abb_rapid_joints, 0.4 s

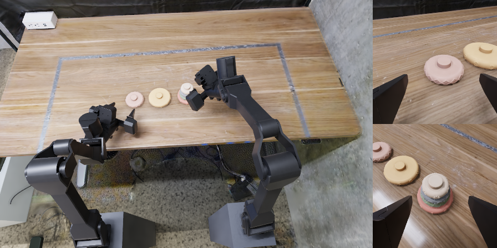R joints 8 107 75 -14 -23 -23, 477 -113 120, 57 48 -67, 65 -76 1, 66. L joints 0 115 36 59 23 8, 450 184 51, 87 -39 -31, -41 -91 0, 83. Camera -13 -38 848, 43 -2 -90, -7 -100 -1
T_ROB_R: MoveAbsJ [8.0,107.5,74.6,-14.1,-23.2,-23.0], vmax, fine, tool0;
T_ROB_R: g_MoveTo 65.8;
T_ROB_L: MoveAbsJ [0.2,114.5,35.7,59.1,22.9,8.3], vmax, fine, tool0;
T_ROB_L: g_MoveTo 83.3;

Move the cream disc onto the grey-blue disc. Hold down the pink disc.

Stop;
